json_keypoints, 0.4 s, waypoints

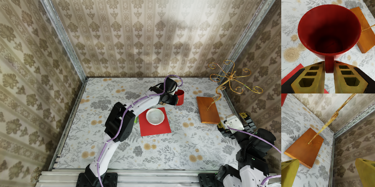R 259 -380 191, 96 -8 -28, 14 -73 67, 92. L 425 -124 124, 34 -57 -75, -54 -77 34, 11. Camera -70 77 811, 63 2 -78, 1 -100 -1
{"right": {"points": [143.9, -370.9, 225.0, 251.0, -339.5, 153.8, 266.3, -421.1, 228.7]}, "left": {"points": [385.2, -55.4, 213.9, 417.1, -135.6, 129.2, 433.9, -111.9, 118.7]}}

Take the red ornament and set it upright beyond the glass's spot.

{"right": {"points": [78.5, -420.0, 249.3, 173.4, -427.3, 157.0, 145.0, -525.7, 204.6]}, "left": {"points": [408.0, -59.6, 130.6, 467.1, -125.3, 48.8, 480.7, -110.0, 48.9]}}
